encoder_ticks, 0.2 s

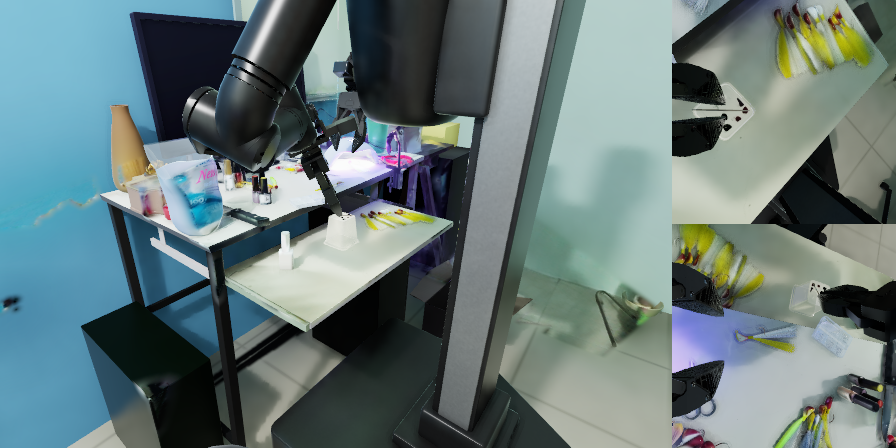R joints -9 -54 21 -123 13 26 85, 327 -202 100, -9 42 -90, 98 21 0, 49. L joints -18 31 -61 -114 -39 20 -85, 197 -14 -9, -29 -30 -91, -71 71 0, 11. Camera -371 691 356, 58 -71 -40, -77 -63 0
1951,1434,2291,649,2196,2347,3016,49,1841,2398,1350,746,1599,2280,1084,11

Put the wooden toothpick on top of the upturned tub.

1951,1434,2291,649,2196,2347,3016,50,1840,2400,1354,727,1597,2293,1070,12
